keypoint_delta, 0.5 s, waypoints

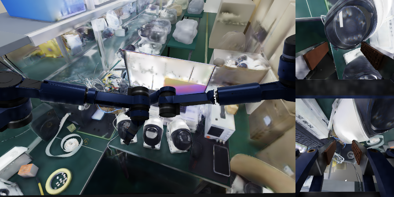R -106 605 514, -56 75 35, -52 1 -86, 36. L -81 658 400, -17 92 36, 49 -24 84, 71. Base. Camera 803, 0 70 71, 100 0 0

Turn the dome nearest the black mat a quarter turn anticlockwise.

R500500500498500496502500504 L502499501495502492506497513 B500500498
